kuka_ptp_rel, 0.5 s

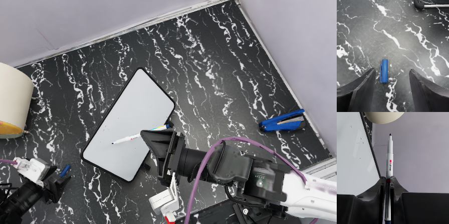R joints 53 59 39 12 -4 -78, 247 -15 276, 54 83 -14, 24 1 97, 9. L joints 14 79 31 -7 51 46, 296 260 60, 55 -66 -50, -76 -65 2, 49. Camera 107 -20 797, 33 -11 -94, -35 -94 -1

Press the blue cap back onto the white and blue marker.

R: GRIP(0.0)
L: PTP_REL {A1 0.29, A2 9.97, A3 -2.04, A4 11.32, A5 -0.08, A6 0.85}
L: GRIP(32.8)
